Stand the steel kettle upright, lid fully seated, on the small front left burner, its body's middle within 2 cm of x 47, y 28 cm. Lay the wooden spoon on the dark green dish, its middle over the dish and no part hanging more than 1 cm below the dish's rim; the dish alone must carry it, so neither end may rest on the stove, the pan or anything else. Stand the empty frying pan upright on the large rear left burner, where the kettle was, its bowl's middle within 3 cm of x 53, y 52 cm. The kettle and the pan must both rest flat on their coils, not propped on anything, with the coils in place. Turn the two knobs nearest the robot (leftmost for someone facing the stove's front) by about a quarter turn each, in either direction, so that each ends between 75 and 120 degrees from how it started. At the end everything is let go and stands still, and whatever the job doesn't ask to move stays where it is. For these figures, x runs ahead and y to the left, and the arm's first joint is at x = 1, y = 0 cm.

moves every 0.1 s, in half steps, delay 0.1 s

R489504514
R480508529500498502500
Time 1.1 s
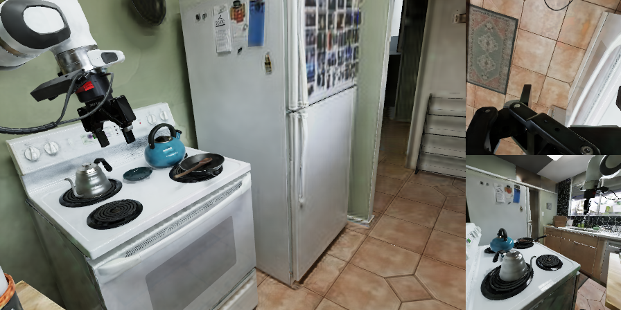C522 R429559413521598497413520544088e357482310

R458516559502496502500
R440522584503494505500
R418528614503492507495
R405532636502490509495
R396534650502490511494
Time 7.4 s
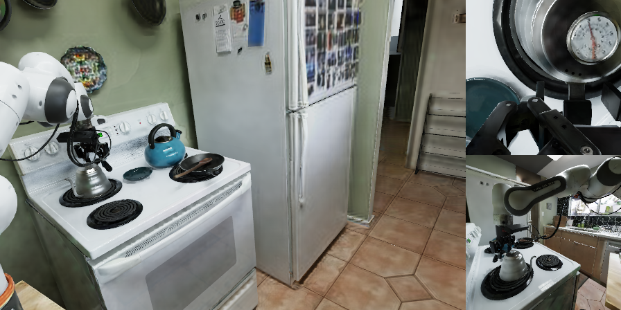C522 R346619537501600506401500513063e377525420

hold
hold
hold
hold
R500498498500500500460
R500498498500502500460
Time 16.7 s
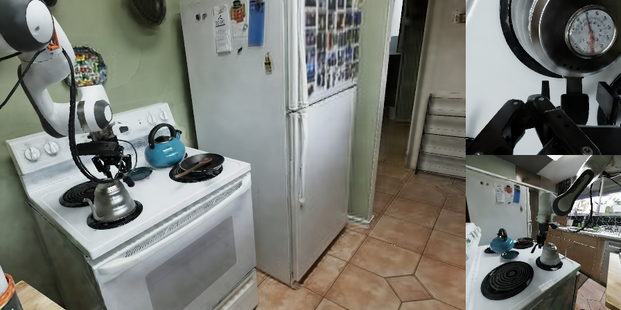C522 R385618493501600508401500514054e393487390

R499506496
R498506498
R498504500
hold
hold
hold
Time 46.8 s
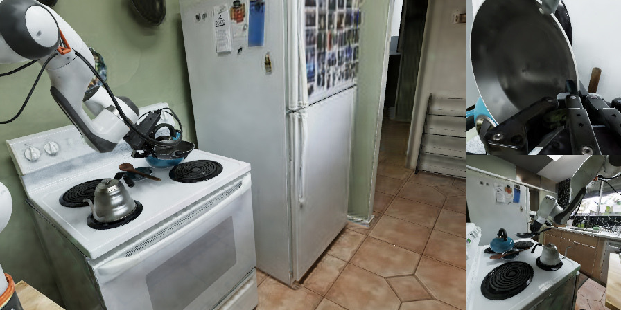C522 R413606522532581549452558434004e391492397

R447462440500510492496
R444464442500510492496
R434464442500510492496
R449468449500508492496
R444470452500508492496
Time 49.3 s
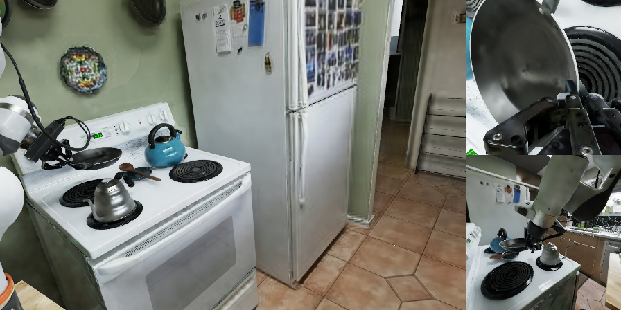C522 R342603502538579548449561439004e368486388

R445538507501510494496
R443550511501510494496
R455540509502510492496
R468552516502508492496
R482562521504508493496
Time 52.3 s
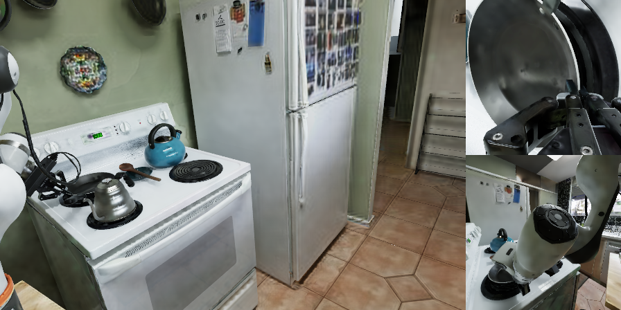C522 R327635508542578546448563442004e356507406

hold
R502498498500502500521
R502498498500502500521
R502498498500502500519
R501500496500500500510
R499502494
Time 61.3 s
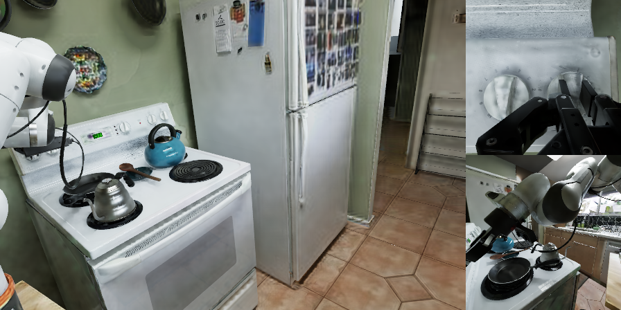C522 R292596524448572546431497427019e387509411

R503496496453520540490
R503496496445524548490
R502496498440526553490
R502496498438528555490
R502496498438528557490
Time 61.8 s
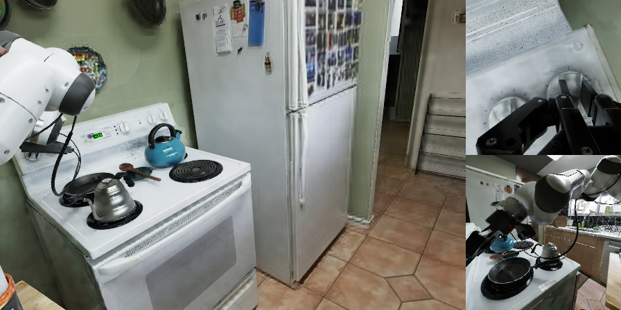C522 R291596524435568535428460444019e396515414

R504496499438528557490
R504496501437528559490
R504496501435528558490
R506496501435528558490
R506498501437526559490
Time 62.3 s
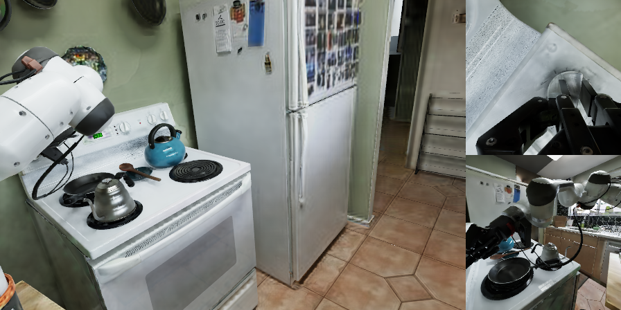C522 R291595523420554526440422479019e405526417

R505498503437526561490
R505498503437526561490
R507500504444524556490
R507500504449522551490
R507502504459518541490
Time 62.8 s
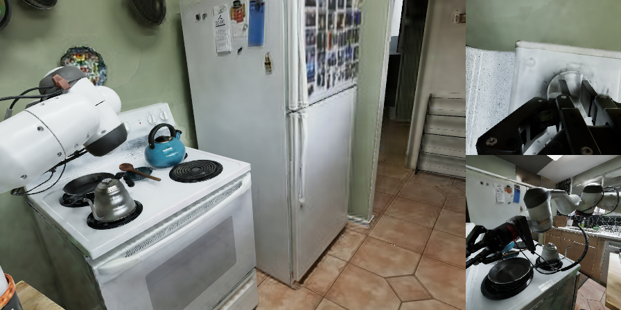C522 R290594523410535525469407519019e412538417

R507502504469514533490
R508504502479510522490
R510504502487506516490
R508504502492504511490
R508504502493504507490
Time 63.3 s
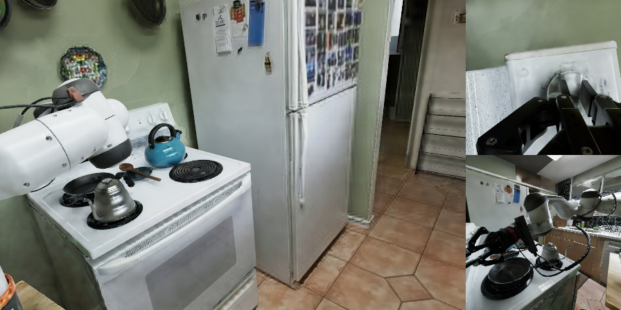C522 R290594524407526526483407533019e415544417

R508506502494504507490
R508506502494504507490
R508506502495502505490
R508506502
R508506502
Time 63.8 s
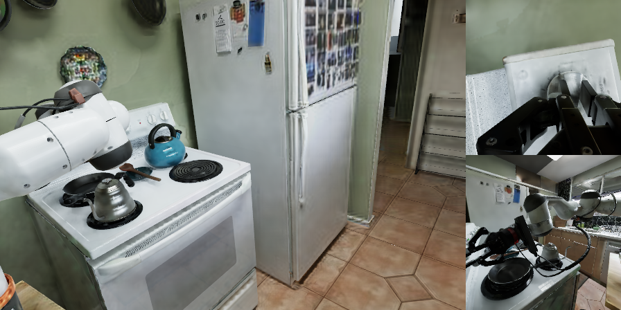C522 R290594524407524526487408536019e415545417

R508506502
R508506502
R508506502
R508506502
R508506502502500500527
R508506502502500498527
R508506502502500498527
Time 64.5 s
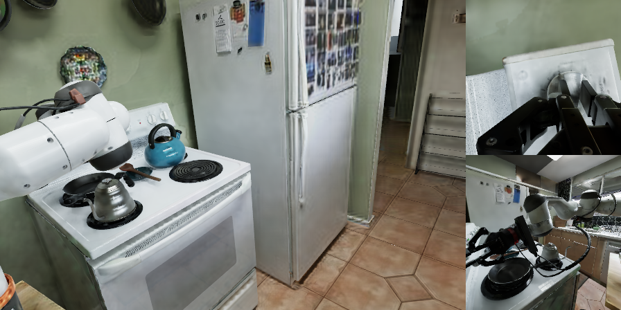C522 R291594524407524527487408537023e415546417

R502504498502500498519
R489502494502498498510
R483500493
R485498495
R490498500
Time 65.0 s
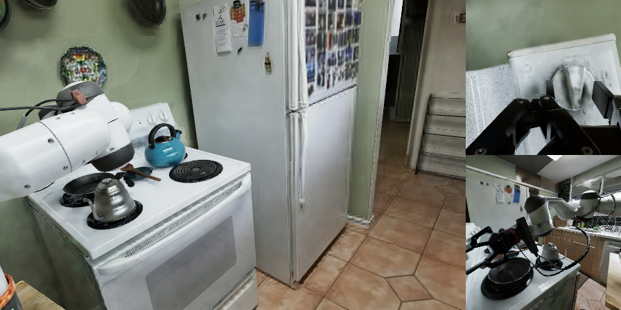C522 R292595524407524527487408536046e416546417

R495498503
R499498506
R501498506
R503498507
R503498507
R501498506
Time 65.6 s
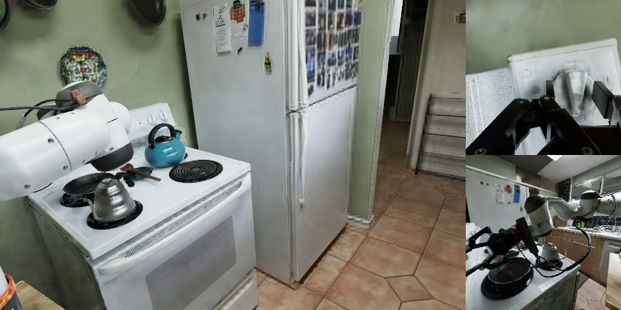C522 R291595523406524527487408536046e416546417

R501498504
hold
hold
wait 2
R515496487513494488500
R529490475525486477500
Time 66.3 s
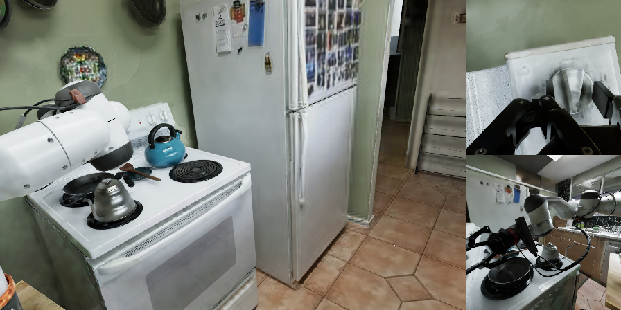C522 R291594524407524527486407535046e415545417

R541490478546476456500
R553494480559468440500
R553502490568462428500
R553508499571458422500
R547516508571458420500
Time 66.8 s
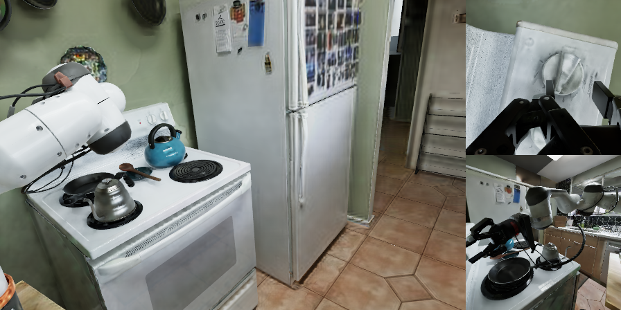C522 R297590526412539526459409500046e414534415

R544520517573458419500
R542522523573458419500
R542522527573458419500
R536524532573460421500
R530528533573460423500
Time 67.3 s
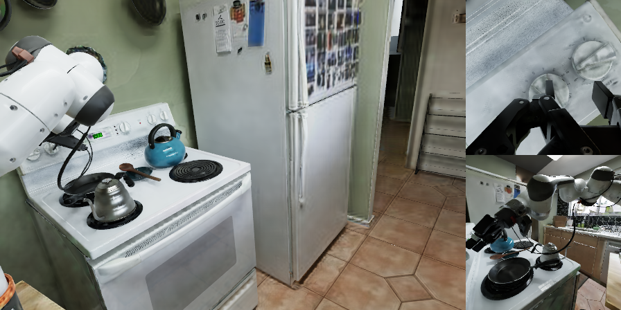C522 R304590531430564533430449450046e405519413

R511534529562466435500
R495540524549470447500
R487544516530480463500
R485546511515486476500
R493546503507492487500
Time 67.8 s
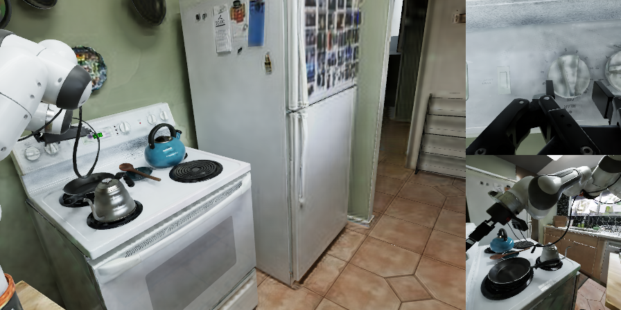C522 R304589538447570547430495429046e393512413

R502546498502494490500
R506546493500494492500
R506546491499494494500
R502546488497494493500
R501548486497494495500
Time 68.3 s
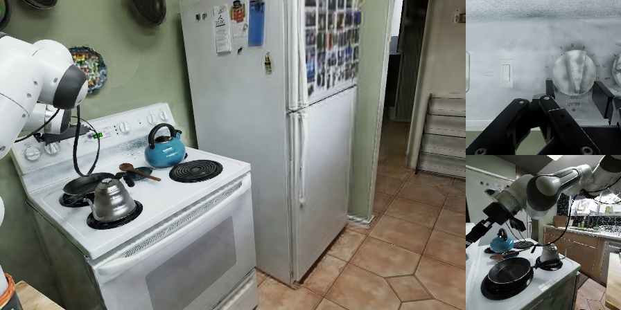C522 R304589540448570549431499428046e391513414

R499544485496496497500
R496536487
R498522491
R499508496
hold
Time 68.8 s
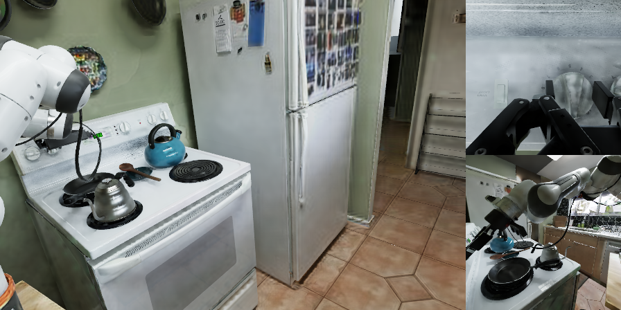C522 R304596538449572547433500426046e391515415

R500492500
R500492500
R500492500
R502492500
R502492500
R502494500
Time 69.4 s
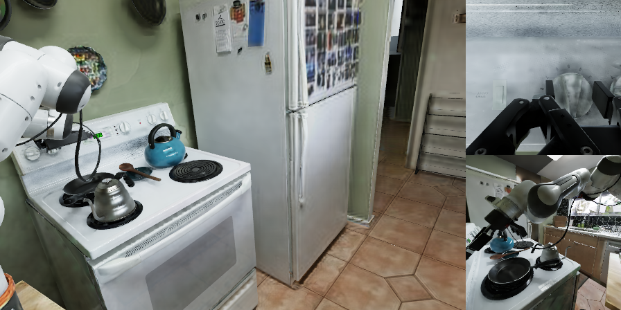C522 R304595538448572547432499426046e391515415

R502498498
hold
hold
R500500498500500498460
R500500498500500498460
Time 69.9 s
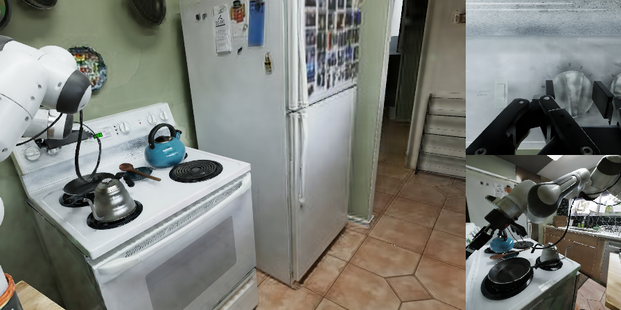C522 R304595538448572547432499426043e392515415

R500500498500500498460
R500502498500500498466
R500502498498500500476
R502502498498500500482
R502502498498500500482
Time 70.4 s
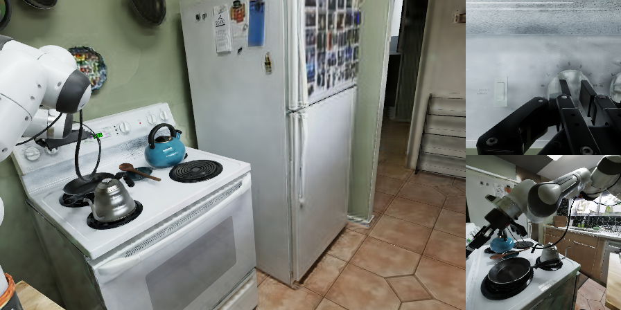C522 R304595538448572547432500426018e392515415

R502502498498500500482
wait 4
R502502498493502505490
R500502498488506510490
R500502498476510520490
R500502498465514530490
R501502496453520542490
R499502496445524550490
R498502498440526555490
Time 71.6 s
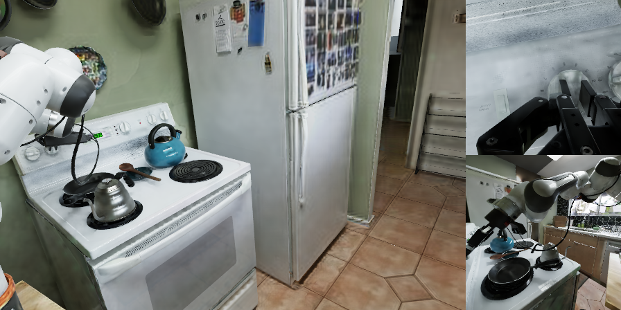C522 R304595538443571541427479435018e394517415

R498500498440526557490
R500500498437526559490
R500500498437526561490
R500500498439526561490
R500500500438526563490
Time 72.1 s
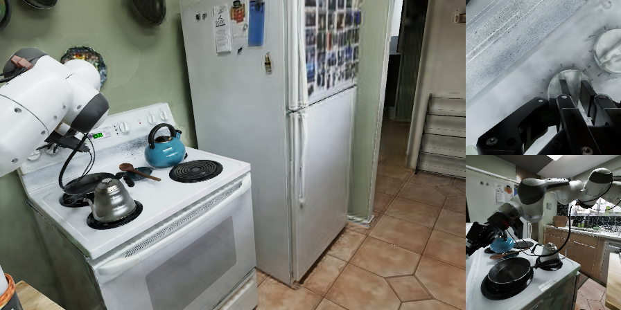C522 R303594537427562529432436465018e401525417

R500500500438526563490
R500500500438524563490
R502500500440524563490
R502500500440526563490
R502500502445522558490
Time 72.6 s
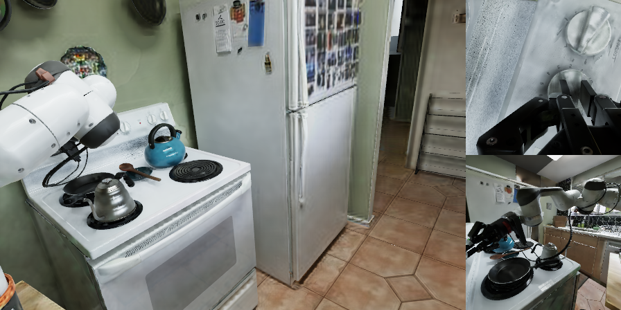C522 R303594537414544525456410505018e406534419

R502502502451520553490
R502502502463516543490
R502502502472512535490
R504504503483508525490
R504504503490504518490
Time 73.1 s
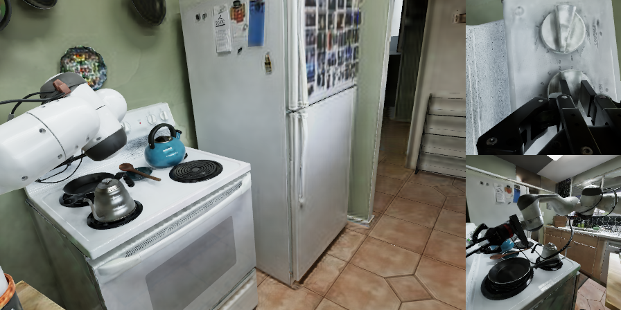C522 R303593537408529526480407532018e410540419

R504504501493502513490
R504504501496502511490
R504504501496502509490
R504504501496502509490
R504504501498502508490
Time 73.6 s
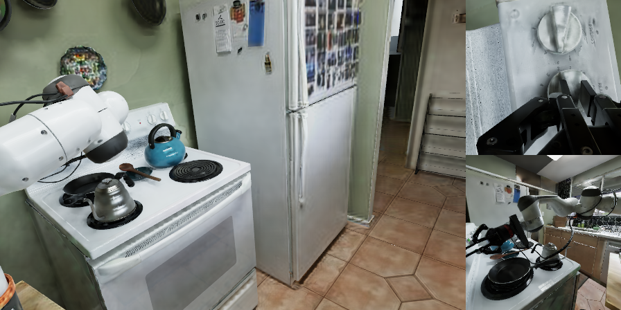C522 R303593537407527527484408535018e411542419

R504504501499500506490
R504504501
R504504501
R504504501
R504504501
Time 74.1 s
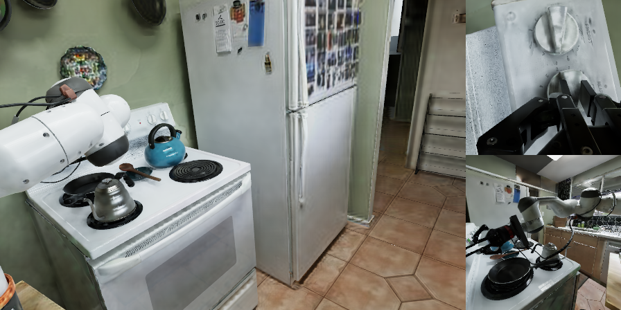C522 R303593537407523527488408537018e411544419

R504504501
R504504501
R504504501502500498528
R504504501502500498528
R504504501502500498528
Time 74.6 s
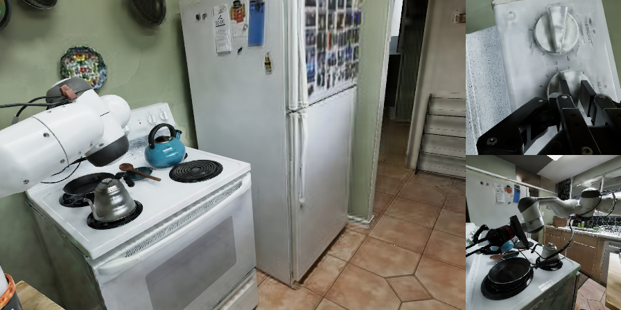C522 R303593537406523527487408536022e411544419

R503502505500500498520
R501496506500500498511
R499492506
R498492508
R498492508
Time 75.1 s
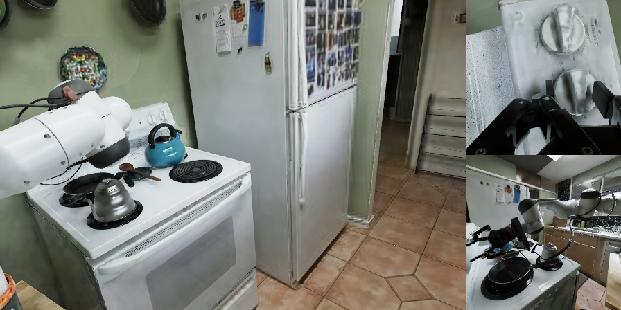C522 R303595537406523526488408536046e412545418

R499492506
R497494505
R495496503
R495500503
hold
